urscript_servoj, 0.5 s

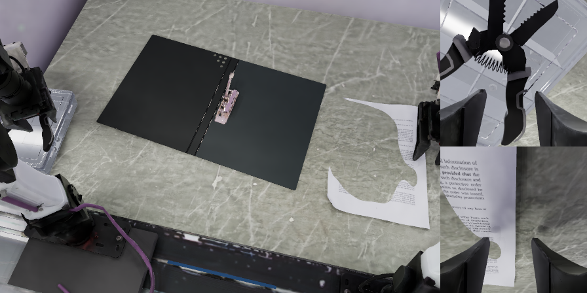R joints -11 116 77 -50 0 -11, 328 -376 23, 2 0 -100, 0 -100 0, 45. L joints 40 80 46 -36 1 3, 200 470 63, 26 20 -94, 60 -80 0, 50. Camera -111 -5 712, 46 10 -88, 22 -97 0
servoj([-0.1921, 2.0215, 1.3493, -0.8799, 0.0037, -0.1954]) # right
rq_move(128) # right
servoj([0.6968, 1.3985, 0.7955, -0.6312, 0.0180, 0.0477]) # left
rq_move(113) # left

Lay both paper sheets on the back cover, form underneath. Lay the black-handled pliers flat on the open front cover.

servoj([-0.1891, 2.0514, 1.3113, -0.8566, 0.0022, -0.2011]) # right
servoj([0.6807, 1.3995, 0.7963, -0.6298, 0.0104, 0.0304]) # left
rq_move(110) # left
